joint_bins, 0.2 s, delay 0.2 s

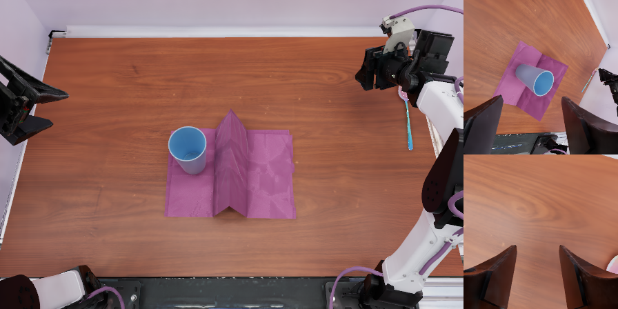R joints -12 116 84 -9 -25 -18, 535 -347 113, 75 28 -59, 32 -95 -4, 49. L joints 22 81 94 -69 30 -30, 317 328 312, 64 -27 -72, 45 -62 64, 64. Camera 1 2 851, 38 0 -92, 0 -100 0

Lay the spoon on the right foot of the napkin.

116 134 143 110 142 133 143 128 128 128 128 128 128 186
